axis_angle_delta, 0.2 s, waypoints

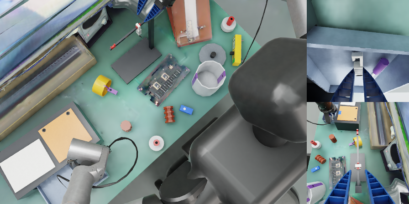R 483 -71 342, 1 64 -77, 100 0 1, 30. L 264 464 35, -3 41 -91, -100 -7 0, 15. Camera 124 212 1202, 14 -13 -98, -67 -74 0

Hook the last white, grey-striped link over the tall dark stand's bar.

right position: 0.0 0.0 0.0; rotation: 0.04 -0.87 0.49 0.1; gripper: 3.0
left position: 0.2 0.2 3.3; rotation: 0.59 -0.62 0.52 0.5; gripper: 0.0
